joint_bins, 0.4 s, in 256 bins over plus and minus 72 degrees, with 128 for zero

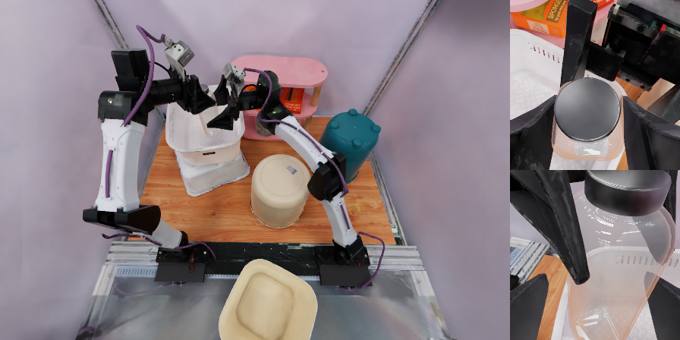R joints 37 132 135 14 -67 14, 360 172 407, -27 96 11, 96 27 4, 85. L joints -4 91 121 -54 43 14, 375 170 459, 62 -72 -30, -75 -66 4, 51. Camera -112 11 859, 51 2 -86, 2 -100 -2

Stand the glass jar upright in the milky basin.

123 116 106 139 127 128 255 128 131 135 124 128 128 30
